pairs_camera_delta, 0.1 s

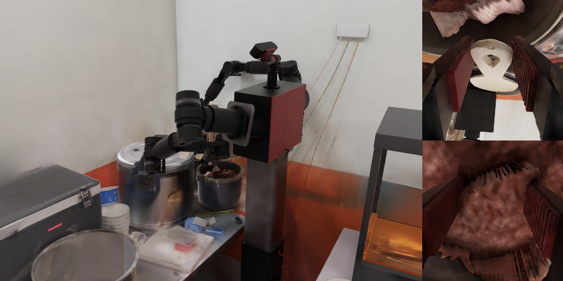R -71 164 2332, 1 94 34, 100 2 -8, 46. L -15 127 2029, -17 38 91, -93 23 -28, 31. Camera 1045, 0 -94 -34

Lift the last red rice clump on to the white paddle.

R: position x=+1 y=-5 z=-1 rotation rx=+0.1 ry=+0.3 rz=-0.2 grip=+1 | L: position x=+2 y=-1 z=+0 rotation rx=+0.0 ry=+0.1 rz=-0.1 grip=-31
